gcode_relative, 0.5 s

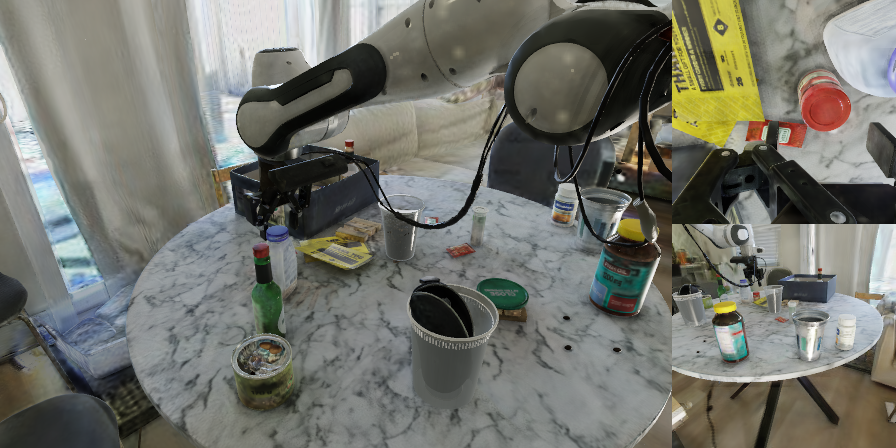R 809 133 98, 13 2 -99, -5 100 1, 68. Camera 122 503 499, 72 -53 -45, -61 -79 -3

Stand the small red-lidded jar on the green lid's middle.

G91 G1 X-0.5 Y-1.1 Z-0.2 A-0.2 B0.2 C0.1 S67.6
